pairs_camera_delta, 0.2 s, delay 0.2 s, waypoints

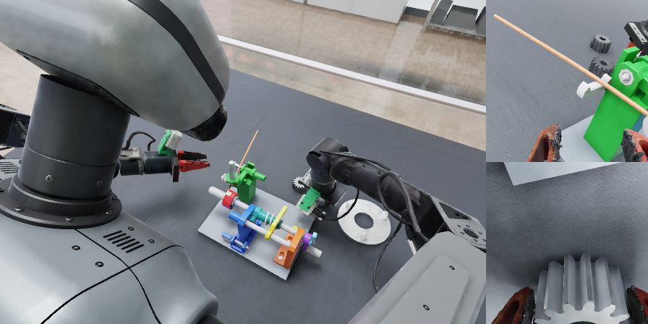R 222 95 808, 18 49 85, -73 -52 45, 42. L -106 -2 746, 94 -4 35, 31 54 -78, 28. Camera 696, 0 -66 -76

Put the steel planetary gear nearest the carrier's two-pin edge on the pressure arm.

R: position x=-7 y=-27 z=-34 rotation rx=-0.3 ry=-3.4 rz=-3.6 grip=-42 | L: position x=+0 y=+1 z=+0 rotation rx=+0.1 ry=+0.1 rz=+0.1 grip=+1
